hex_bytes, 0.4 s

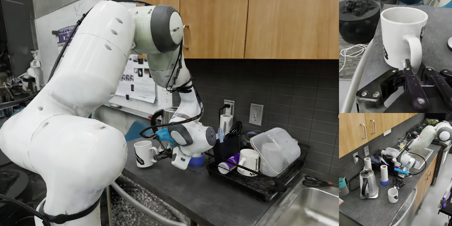R -61 456 950, -62 52 60, 69 -2 73, 17. Camera 520, 0 25 97, 100 1 0

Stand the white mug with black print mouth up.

84A7F587D800800800FFF
